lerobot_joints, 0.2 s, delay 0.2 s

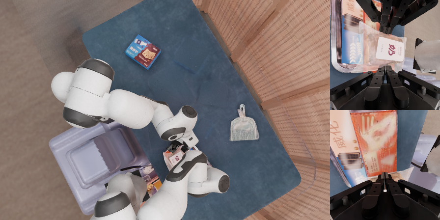R joints -12 -6 8 -156 19 127 17, 301 -224 105, -34 27 -90, -94 -20 29, 1. L joints -36 10 -7 -140 -53 137 28, 282 -135 104, -36 -42 -83, -86 -19 48, 2. Camera 272 -45 1383, 4 9 -99, 92 -39 0
{"right_j1.pos": -12.1, "right_j2.pos": -6.1, "right_j3.pos": 8.2, "right_j4.pos": -156.4, "right_j5.pos": 19.1, "right_j6.pos": 127.0, "right_j7.pos": 17.1, "right_grip.pos": 2, "left_j1.pos": -36.0, "left_j2.pos": 9.6, "left_j3.pos": -7.3, "left_j4.pos": -140.1, "left_j5.pos": -53.1, "left_j6.pos": 137.5, "left_j7.pos": 28.5, "left_grip.pos": 2}

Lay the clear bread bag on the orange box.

{"right_j1.pos": -14.0, "right_j2.pos": -4.2, "right_j3.pos": 6.3, "right_j4.pos": -155.4, "right_j5.pos": 16.8, "right_j6.pos": 126.7, "right_j7.pos": 15.1, "right_grip.pos": 0, "left_j1.pos": -37.3, "left_j2.pos": 13.0, "left_j3.pos": -8.3, "left_j4.pos": -136.1, "left_j5.pos": -53.6, "left_j6.pos": 138.9, "left_j7.pos": 26.6, "left_grip.pos": 0}
